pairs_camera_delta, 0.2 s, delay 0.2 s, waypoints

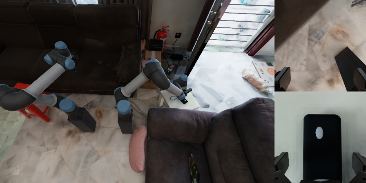R 524 71 1492, 20 74 65, -83 48 -29, 85. L -601 -202 1252, 0 55 83, 71 59 -39, 85. Camera 1698, 0 -53 -85

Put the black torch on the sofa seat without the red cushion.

R: position x=+0 y=+8 z=+9 rotation rx=+0.0 ry=-0.2 rz=+0.5 grip=+1 | L: position x=+0 y=+0 z=+0 grip=+1
